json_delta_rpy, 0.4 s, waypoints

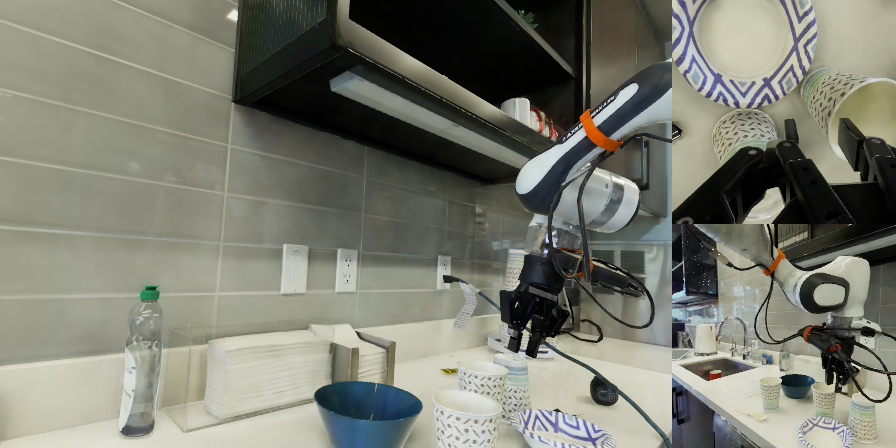R 542 -198 152, 16 18 -97, 42 88 23, 31. Camera 228 533 294, 76 -65 8, -65 -75 6

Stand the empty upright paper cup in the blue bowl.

{"arm": {"position": {"x": 14.2, "y": -20.3, "z": -4.2}, "rotation": {"roll": 5.7, "pitch": 1.3, "yaw": -7.3}}}
